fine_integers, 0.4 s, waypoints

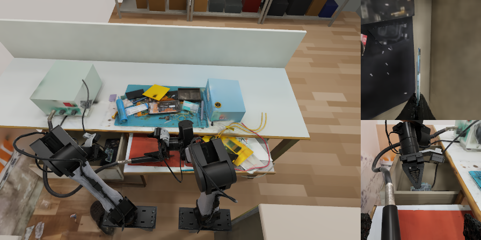R 269 97 106, 0 98 -18, 100 -1 -2, 86. L 263 321 -24, 20 -60 -77, -1 -79 61, 2. Camera -85 -36 874, 54 0 -84, 3 -100 2
26934,9656,10621,-13510,-13260,-11103,8631,26266,32102,-2430,24727,720,2573,222

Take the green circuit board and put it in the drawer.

26923,9631,10578,-13514,-13259,-11099,8692,25613,31803,-5521,24341,779,2454,0
